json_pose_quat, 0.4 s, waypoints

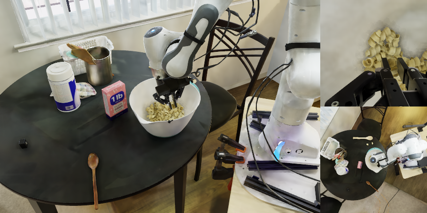R 423 -51 105, -20 -11 -97, 75 62 -23, 18. Camera 185 801 839, 25 -72 -64, -95 -32 0
{"arm": {"position": [0.423, -0.051, 0.105], "rotation": [0.068, -0.425, -0.898, 0.094], "gripper": 0.018}}

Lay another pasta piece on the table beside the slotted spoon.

{"arm": {"position": [0.490, -0.131, 0.213], "rotation": [0.060, -0.295, -0.953, 0.022]}}
